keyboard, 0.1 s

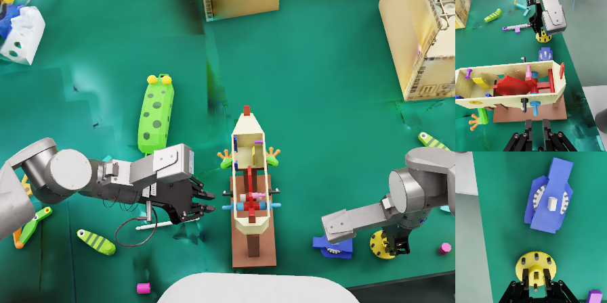R 251 994 335, 1 100 -1, -14 1 99, 19. L -84 837 358, 75 65 7, 2 8 -100, 15. Camera 1010, -5 88 48, 100 6 0

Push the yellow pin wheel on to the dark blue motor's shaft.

R> x14
